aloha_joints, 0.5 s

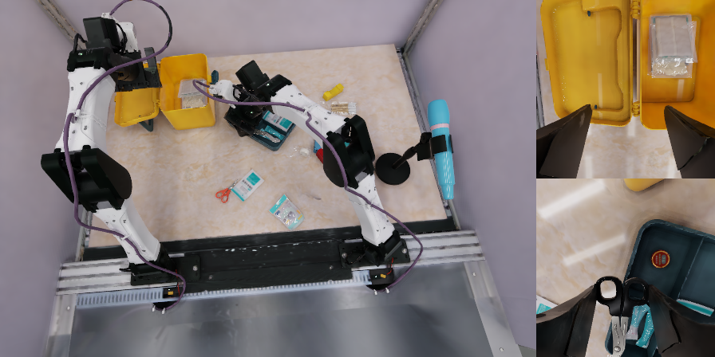R joints 35 136 120 -44 -21 -26, 428 53 72, 17 58 -79, 92 -37 -7, 62. L joints 2 119 119 -51 0 0, 520 329 191, 62 2 -78, 4 -100 0, 84. Camera -36 -3 840, 34 -1 -94, -8 -100 -2
[0.037, 2.078, 2.073, -0.885, 0.005, 0.007, 0.92, 0.614, 2.368, 2.099, -0.763, -0.369, -0.450, 0.67]

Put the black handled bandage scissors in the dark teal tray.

[0.037, 2.077, 2.073, -0.885, 0.005, 0.007, 0.91, 0.490, 2.477, 2.363, -0.724, -0.328, -0.385, 0.22]
